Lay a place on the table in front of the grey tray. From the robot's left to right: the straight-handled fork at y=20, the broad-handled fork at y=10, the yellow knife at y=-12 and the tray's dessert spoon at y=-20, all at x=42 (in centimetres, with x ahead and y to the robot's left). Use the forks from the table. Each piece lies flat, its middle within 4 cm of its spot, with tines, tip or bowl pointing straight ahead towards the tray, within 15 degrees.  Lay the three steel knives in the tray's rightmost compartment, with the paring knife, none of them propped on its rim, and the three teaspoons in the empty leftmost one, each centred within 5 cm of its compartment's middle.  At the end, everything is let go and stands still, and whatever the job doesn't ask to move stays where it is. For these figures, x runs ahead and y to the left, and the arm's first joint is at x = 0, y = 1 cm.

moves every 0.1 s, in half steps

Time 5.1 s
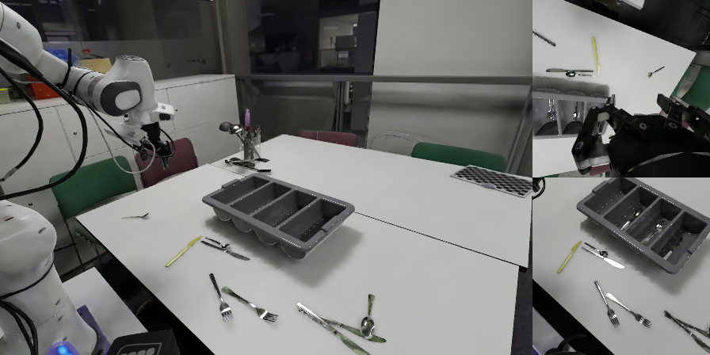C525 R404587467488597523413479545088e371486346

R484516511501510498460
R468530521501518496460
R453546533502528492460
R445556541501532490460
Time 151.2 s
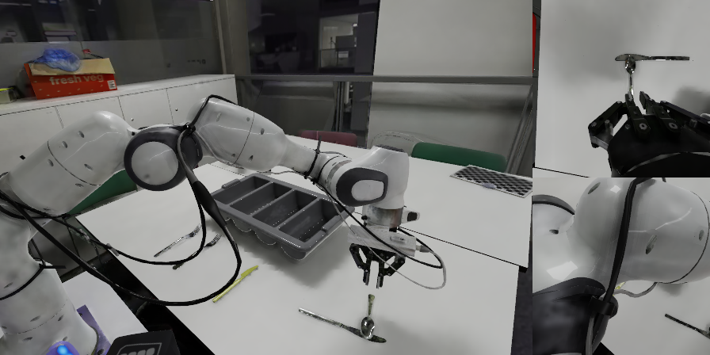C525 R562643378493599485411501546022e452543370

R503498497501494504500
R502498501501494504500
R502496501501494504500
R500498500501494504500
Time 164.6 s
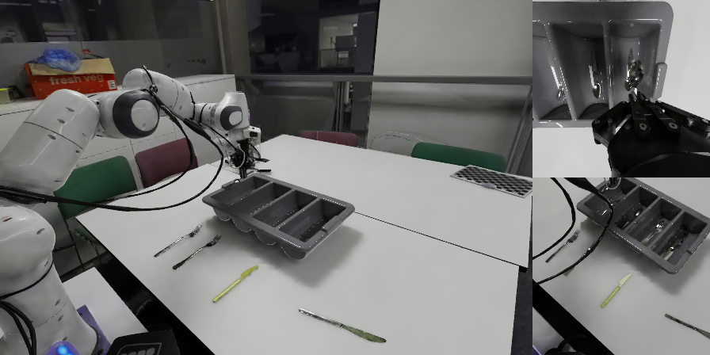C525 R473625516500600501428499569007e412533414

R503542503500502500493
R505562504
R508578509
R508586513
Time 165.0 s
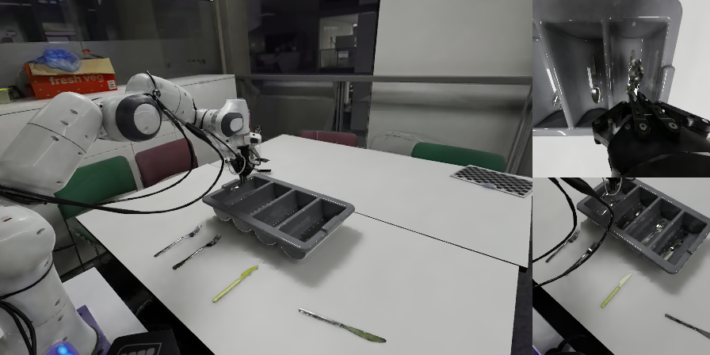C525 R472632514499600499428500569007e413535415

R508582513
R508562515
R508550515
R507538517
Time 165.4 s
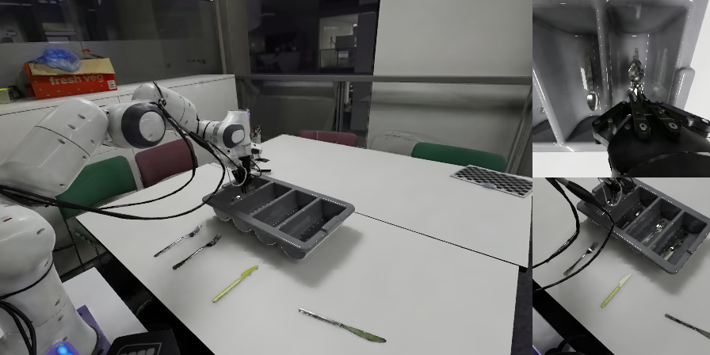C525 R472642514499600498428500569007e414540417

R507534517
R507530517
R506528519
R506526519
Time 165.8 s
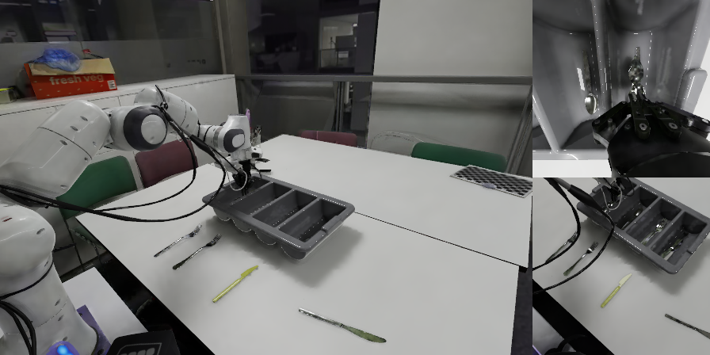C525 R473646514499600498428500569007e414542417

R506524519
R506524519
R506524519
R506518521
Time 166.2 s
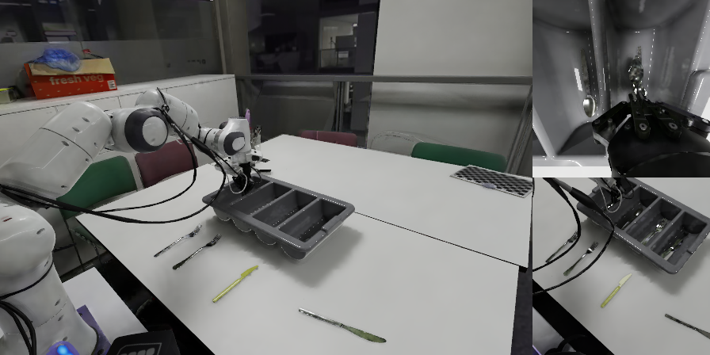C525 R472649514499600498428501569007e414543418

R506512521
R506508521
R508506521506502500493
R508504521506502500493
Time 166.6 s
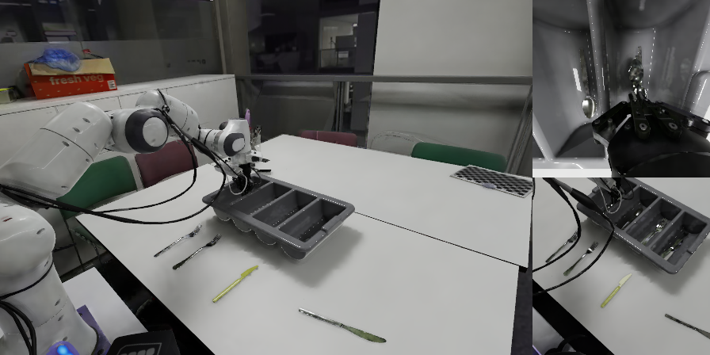C525 R472650514499600498428501569007e414543418

R508504521506502500493
R506506519
R504506514
R501504509
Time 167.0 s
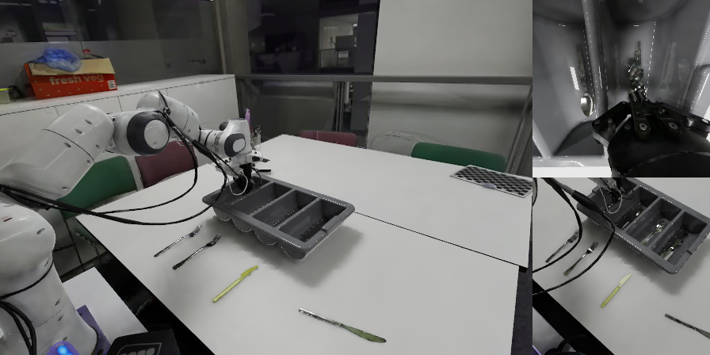C525 R473650516500600500428500569007e414545418

R501502504
hold
hold
hold
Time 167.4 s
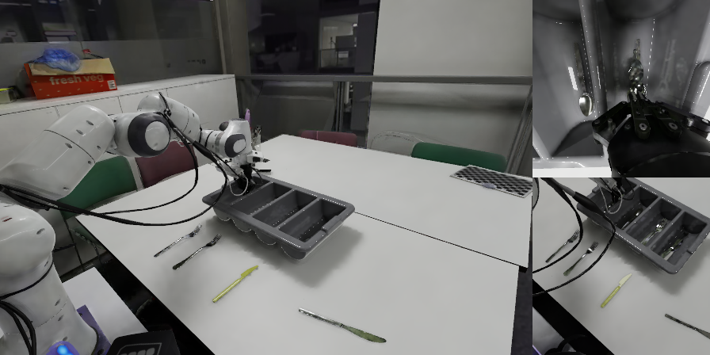C525 R474651516500600501428499570007e415546418

hold
R496498499
R496498499
R497498497
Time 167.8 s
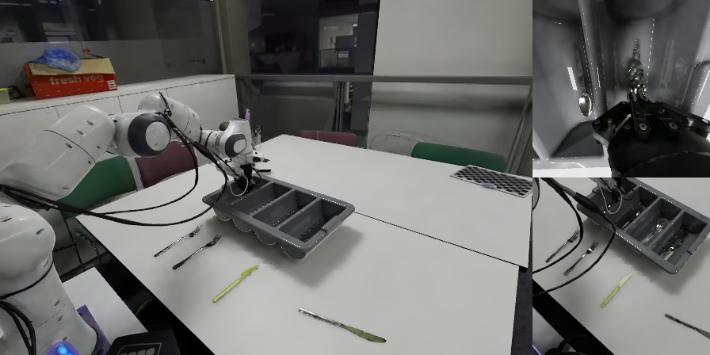C525 R473651516499600501429499570007e415546418

hold
hold
hold
R499498497498498499514
R499498497498498499512
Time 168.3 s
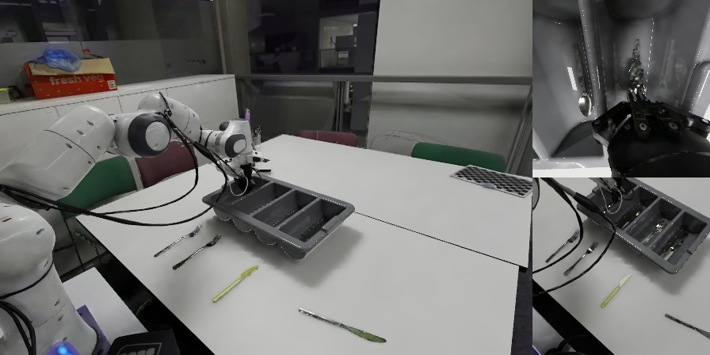C525 R473651516499600501429499570012e415546418

R499498497498498499512
hold
R499466497
R499434497
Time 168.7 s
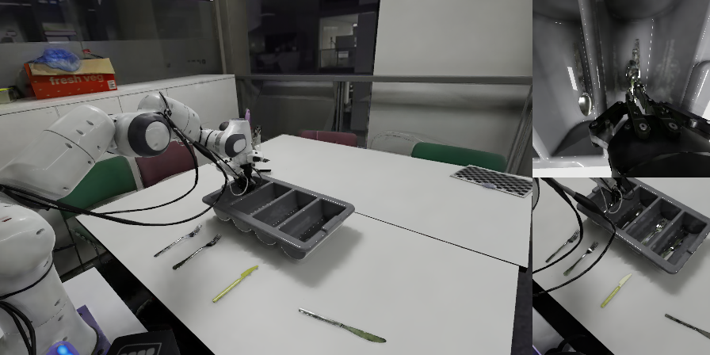C525 R474649517499600502428498570020e415545418

R500392494
R499360489497496501500
R513380473497480501500
R524412457496466501500
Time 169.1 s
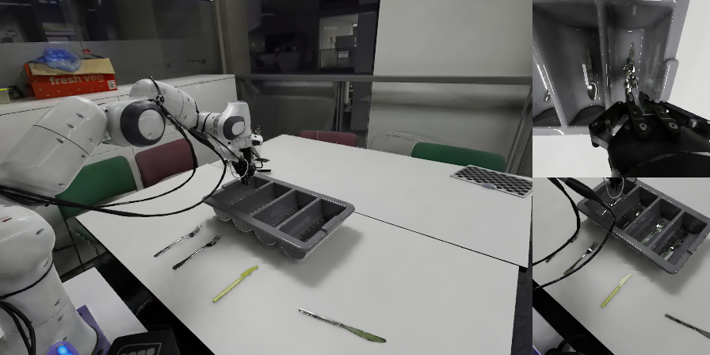C525 R475631518499600503425498566020e414538416

R535458444496456501500
R538490437494450500500
R536504436496448501500
R532504439496448499500
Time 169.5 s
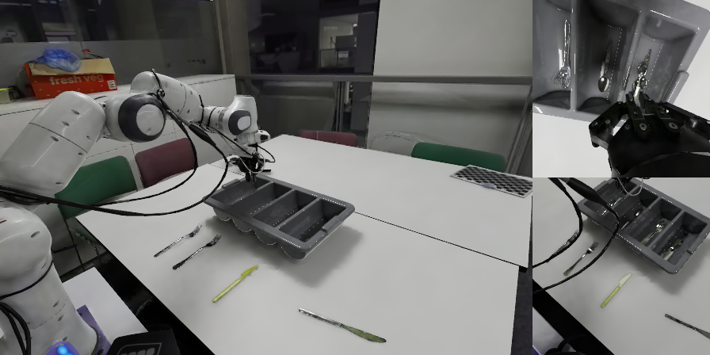C525 R481628510498600501411498546020e417534412

R533500443498446499500
R534496446499446497500
R536494449499446497500
R535494450501448498500
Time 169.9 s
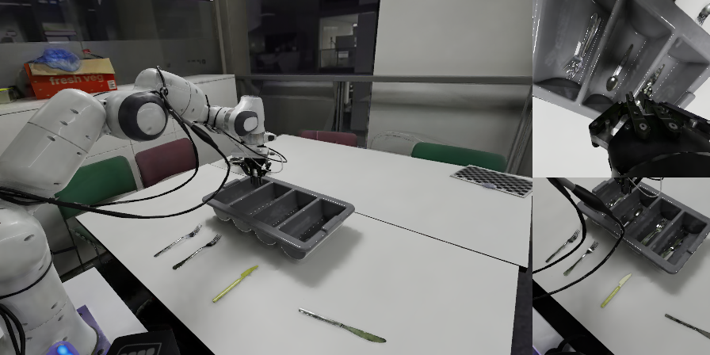C525 R487628503498600500402498521020e420532409

R523496461501462498500
R521496467501466496500
R518498470501470496500
R516498471501472496500
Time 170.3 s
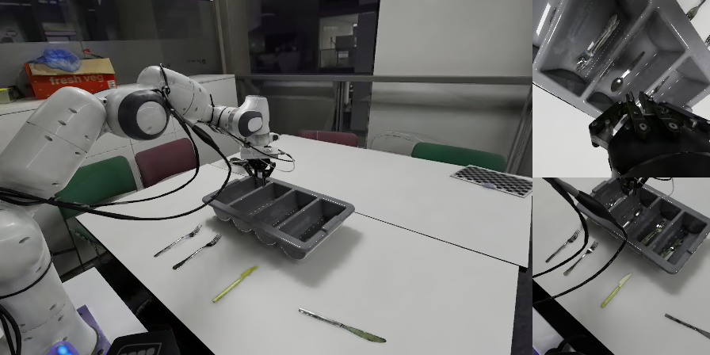C525 R491627499497600500400497503020e422530406

R515498473501474496500
R514498475499478496500
R514498477499480496500
R513498479501480496500
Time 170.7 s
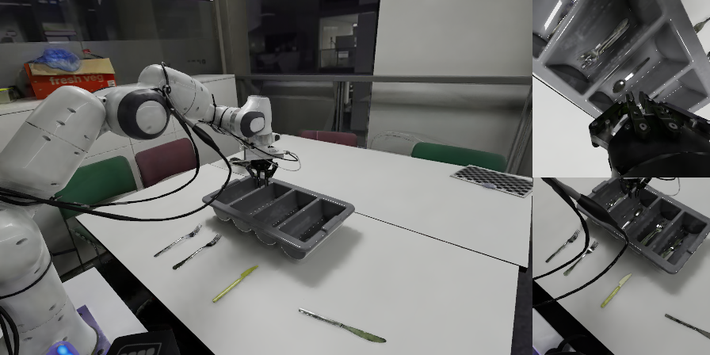C525 R493627496498600500400498492020e423529405

R513498479501480498500
R513498481501484498500
R507498484501490498500
R504500489499494496500
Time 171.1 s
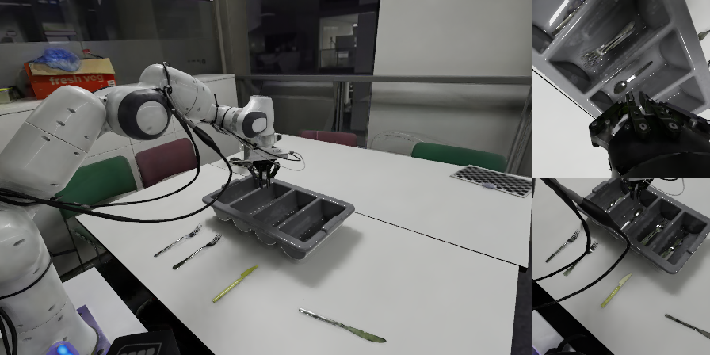C525 R495627495497600500401497486020e424529404

R501500490
R499500491
R501498492
R500498494
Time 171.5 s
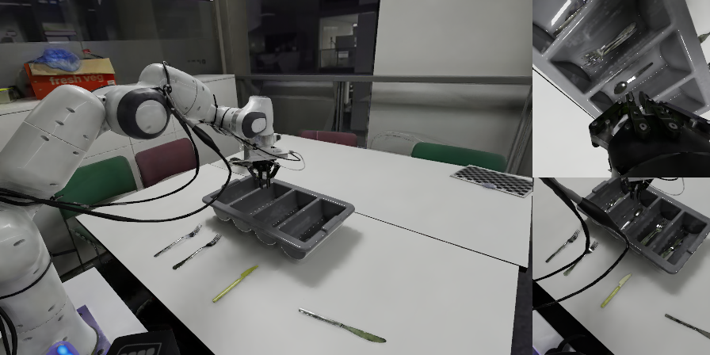C525 R495627494498600500401498484020e424528404

R500498494
hold
hold
hold
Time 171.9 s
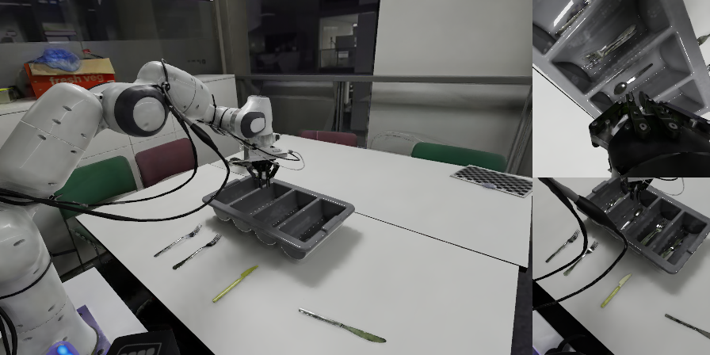C525 R494627494499600500401499484020e423527403

hold
hold
hold
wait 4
R492520493500502500537
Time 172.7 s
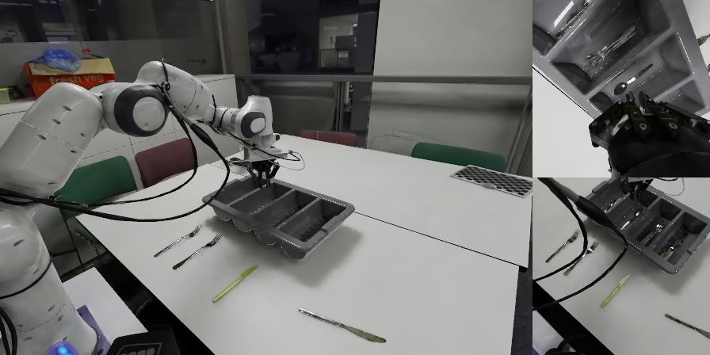C525 R495627493499600500401499484021e423527403

R481538481500504500537
R475560475499504502535
R471572472499506502525
R478576478499506502515
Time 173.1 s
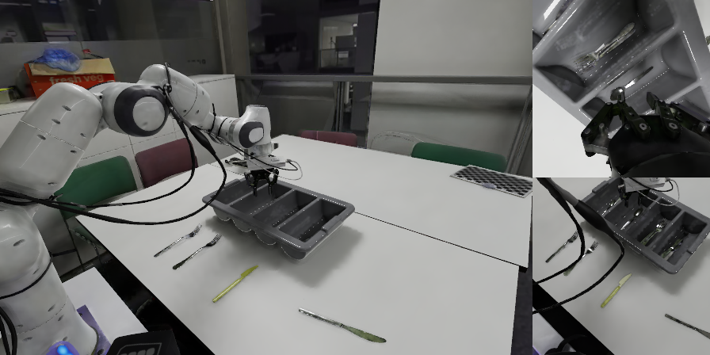C525 R492636491499600500401499484054e423527403

R486580485500506500506
R494580494
R501578498
R504568501
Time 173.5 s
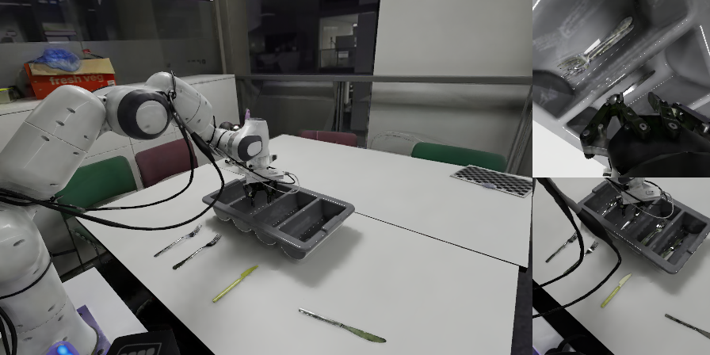C525 R490647489499600500401499484057e424529404

R506558502
R507546504
R507538504
R509532505
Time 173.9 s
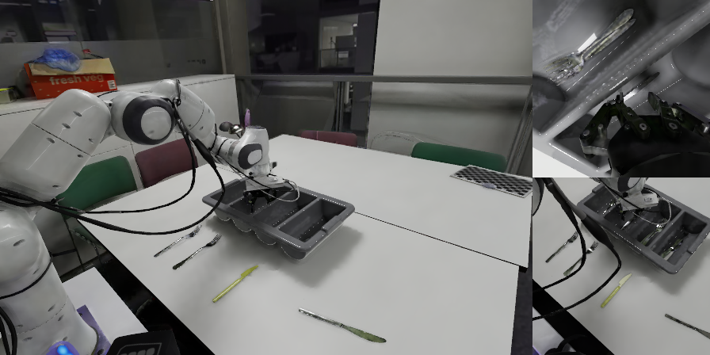C525 R489653489498600500401498484057e425532405

R509528505
R511528506
R511528506
R511528506
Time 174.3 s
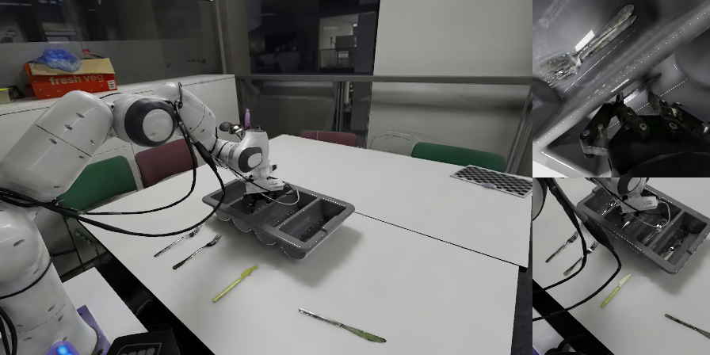C525 R489656488498600500401498484057e425533405

R512526508
R512520508
R512514508
R514512509
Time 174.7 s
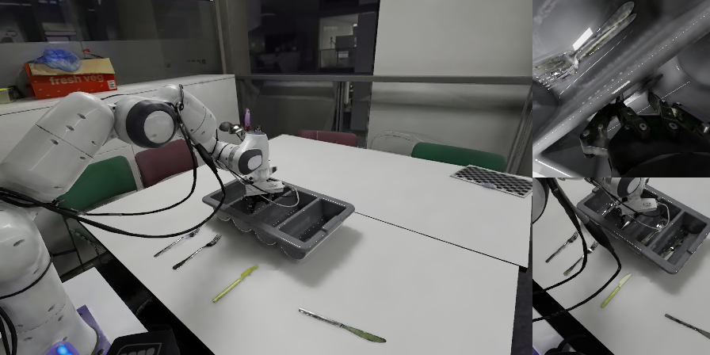C525 R489657488498600500401498484057e426534406

R514510509
R514510509
R512510508
R509508505
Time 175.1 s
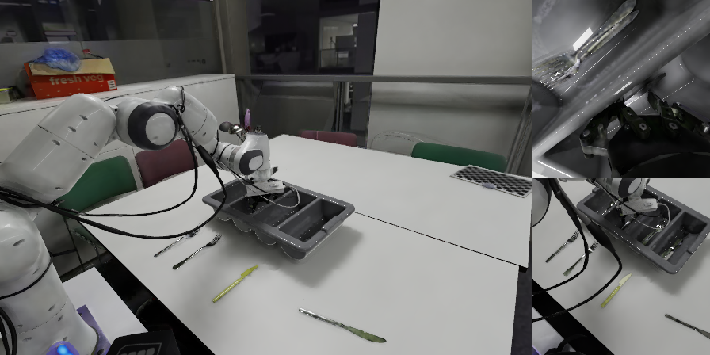C525 R490658489499600501401499486057e426535406

R505504504
hold
R499502496
R497502495
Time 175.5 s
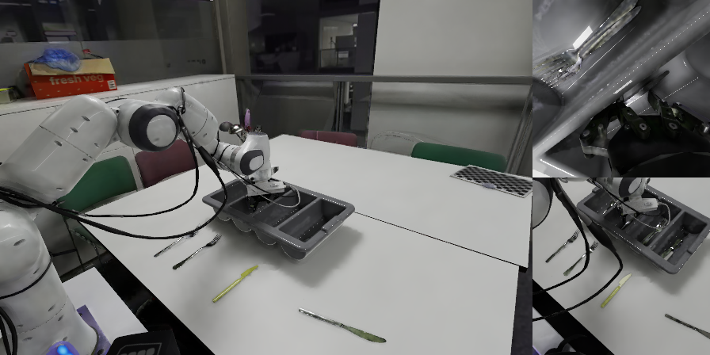C525 R491658490499600501401500487057e426537407

R498502493
R498502493
R498502493
R498502493
R498502493
R497502495
R497502495499500502460
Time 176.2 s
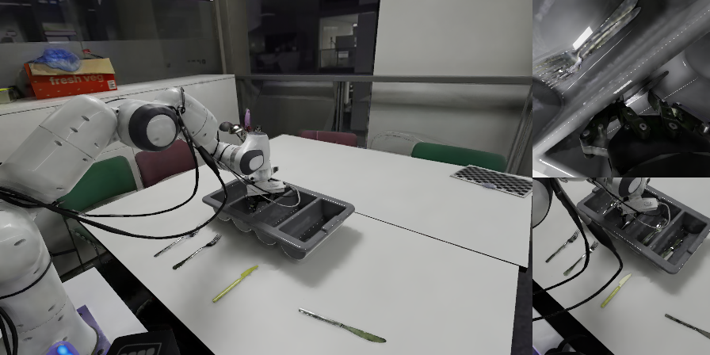C525 R491658490499600500401499486056e426536407

R497502495499500502460
R497502495499500502460
R497504497499500502460
R496506499502498501466
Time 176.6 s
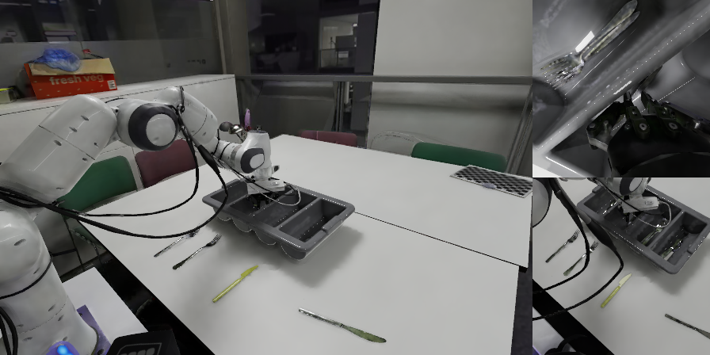C525 R492657490499600499401499488028e426536407

R494512498502496501472
R492510498502506501474
R492508498502518501478
R495496496502534501484
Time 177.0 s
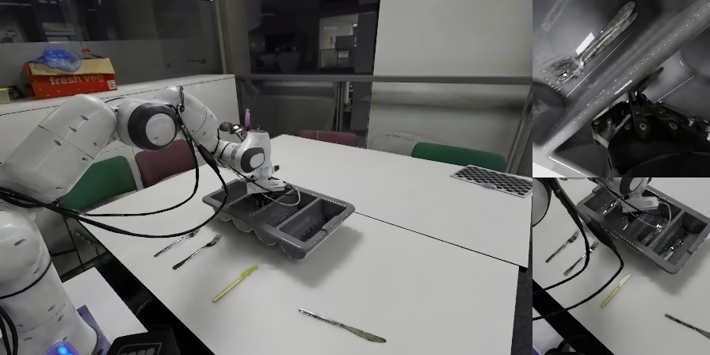C525 R492656490499600499400499492006e426536407

R492482499502544501491
R492474499502550501500
R494468498502554501500
R494460498504556501500
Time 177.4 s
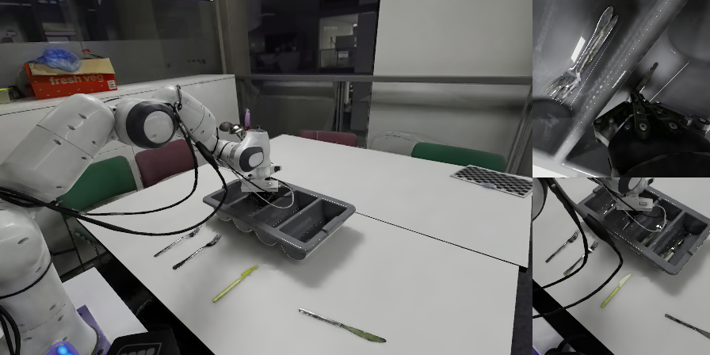C525 R492656490500600499401500515001e424536408

R492460498504558501500
R490454497504556501500
R490448499503556503500
R488440498503556503500
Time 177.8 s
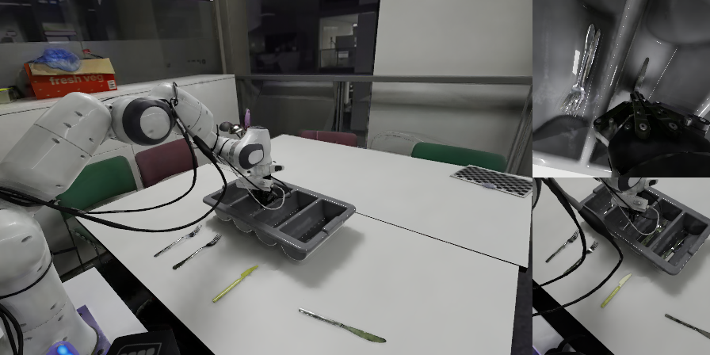C525 R493653489500600498409501543001e423534408

R485432501506554502500
R484394505506546502500
R480360504506540502500
R478346503505530504500
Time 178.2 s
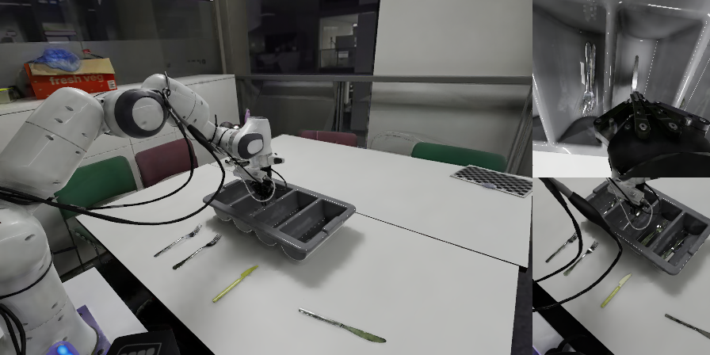C525 R494642489501600498421501562001e420530407

R477346501505526504500
R477390499505516504500
R477434499505510504500
R479470501505506504500
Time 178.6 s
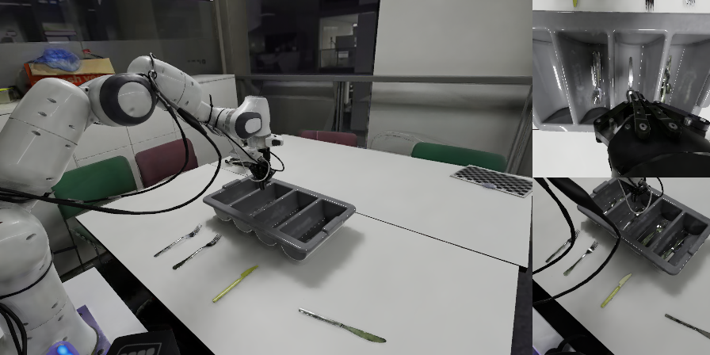C525 R493627489500600499426501568001e417523405

R479488501505504504500
R480488504506502502500
R482486505506502502500
R485482506
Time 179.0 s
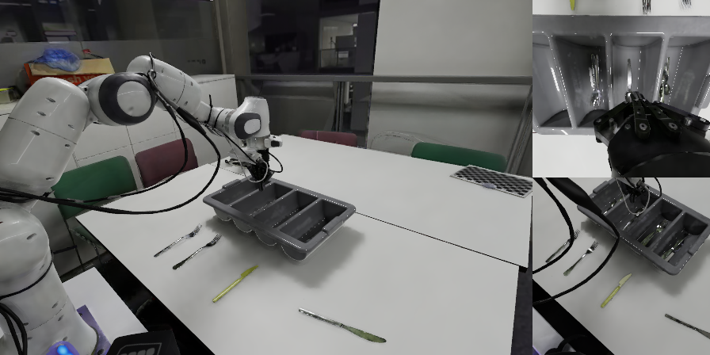C525 R492627489499600499427500568001e417522404

R491484503
R496488501
R500496500
hold
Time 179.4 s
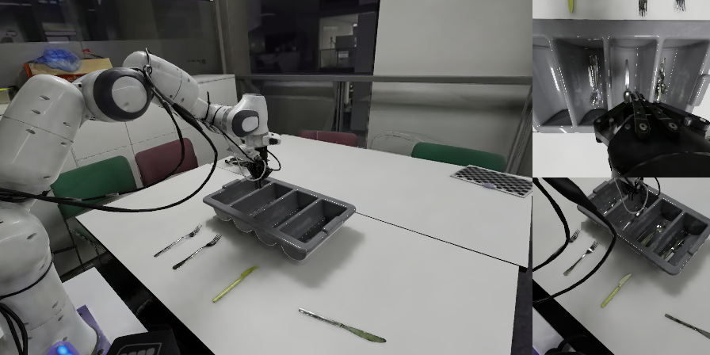C525 R491625489499600501427499569001e416520403

R501504503
R503504503
R503502503
R503502503
R503502503
R503502503
R503502503
R503502503
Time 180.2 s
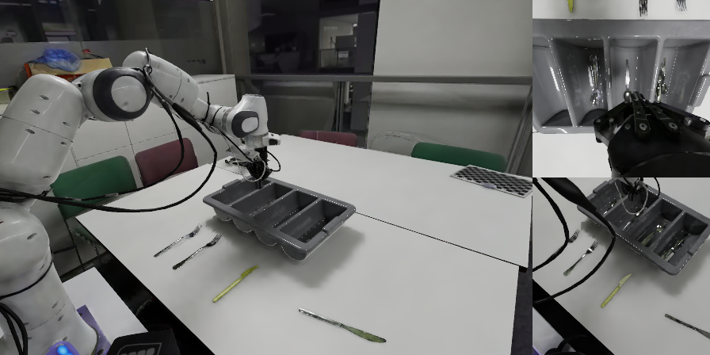C525 R491625489499600501427499569001e416520403

R504502506500488500540
R506504508500476500540
R509504511500460500540
R513506513500450500540
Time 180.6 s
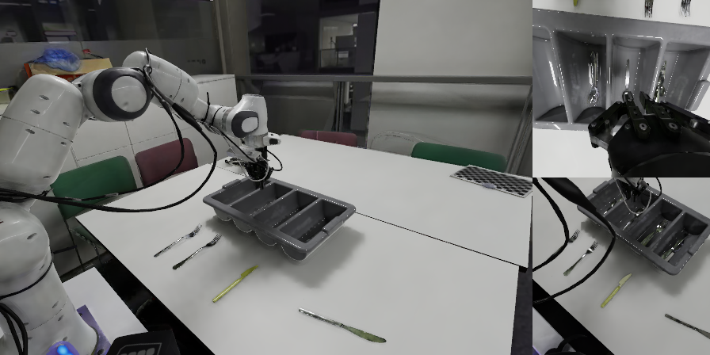C525 R490625489499600501420499561027e416520403

R517508514500444500538
R521508513500442500529
R523508512498440499519
R523508512498440499509
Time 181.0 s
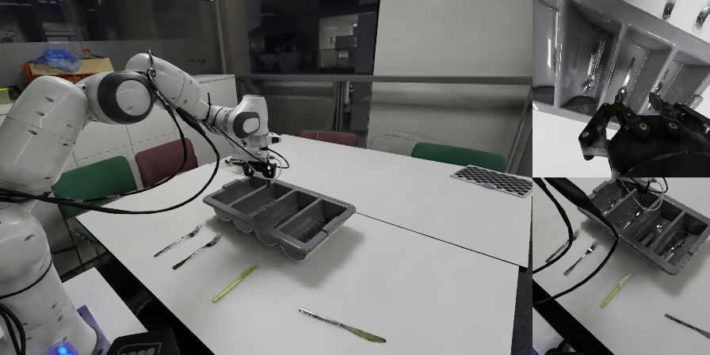C525 R491626491500600501407499537061e417521403

R523508512497440501500
R522506511497440501500
R522506511497440501500
R520506509497440503500
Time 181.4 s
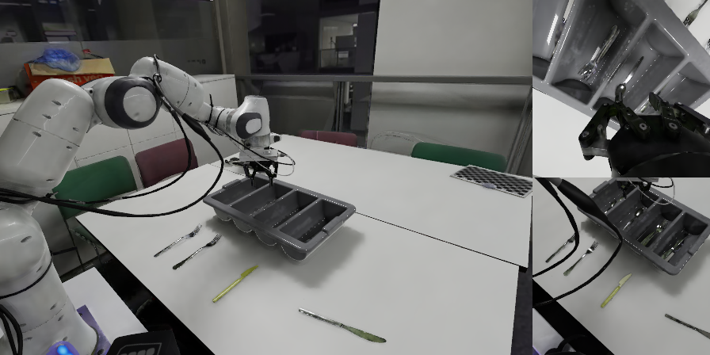C525 R493627493500600502400500509061e420524404

R518504508497446503500
R519504506495450503500
R516502503496464501500
R514502502497478501500
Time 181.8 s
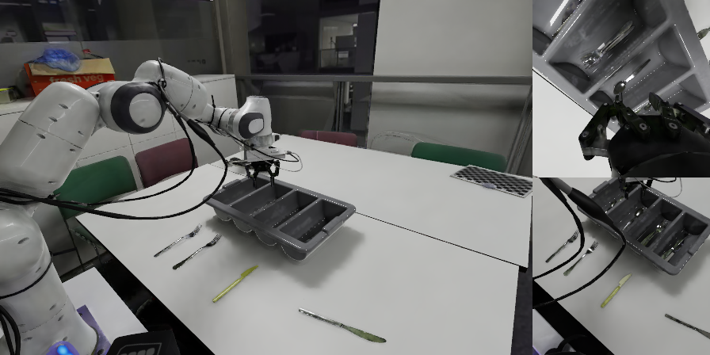C525 R494627494500600501401500488061e421526404

R511500499497488503500
R509500497497492503500
R509500497497494503500
R509500497497494503500
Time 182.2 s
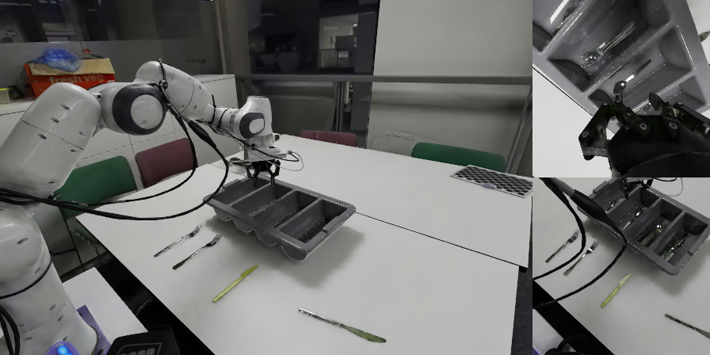C525 R494627494499600501401499485061e422527404

R509500499
R506500500
hold
hold
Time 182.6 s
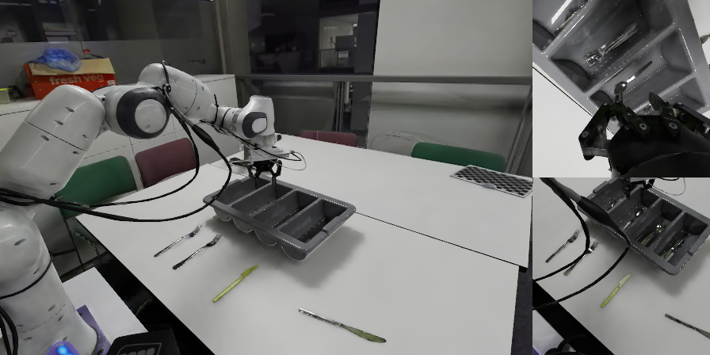C525 R496627494498600500401498484061e423528404

hold
hold
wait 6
R490516484501502498500
R480534470501504498500
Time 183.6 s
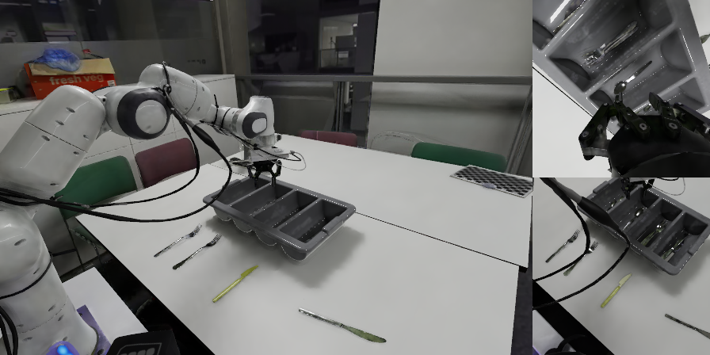C525 R495628494498600500401498483061e423529404

R476558465501506498500
R475570460501508498500
R481576467501508498500
R488578477501508496500
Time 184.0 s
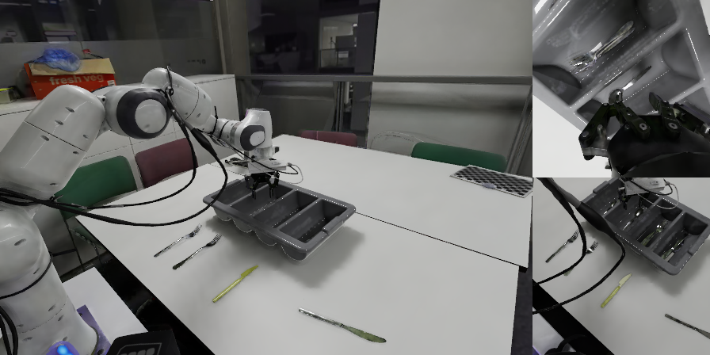C525 R492639490497600499401497484061e424529404

R496576486503506497500
R500574494503506497500
R503564497504506495500
R504554499504506495500
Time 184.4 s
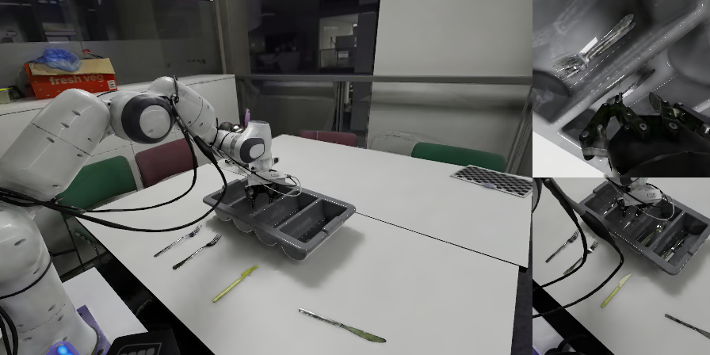C525 R491649489497600499401497484061e425532405

R506544500504506495500
R506536500503506497500
R506530502503506497500
R508524502504506495500
